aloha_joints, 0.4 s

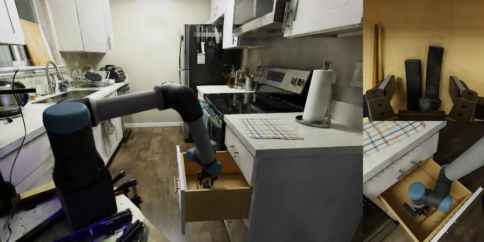R joints -196 -4 72 -155 -88 -63, 670 -44 -414, -4 4 -100, 73 -68 -6, 62. Camera -123 -589 373, 68 65 -34, 69 -72 -1
[-3.419, -0.074, 1.263, -2.711, -1.545, -1.095, 0.73]

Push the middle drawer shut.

[-3.420, -0.136, 1.317, -2.704, -1.545, -1.095, 0.73]
